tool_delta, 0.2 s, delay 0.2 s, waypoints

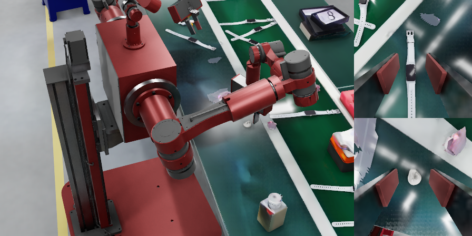R 269 1219 1314, 6 100 5, 67 0 -74, 48. L 83 1186 1840, 42 85 -31, -61 1 -79, 40. Base. Head 9 41. Camera 1260, 0 68 73, 100 0 0

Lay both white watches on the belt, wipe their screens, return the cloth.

R501499500500500500491 L467495503500500500501 B500500501 E499499
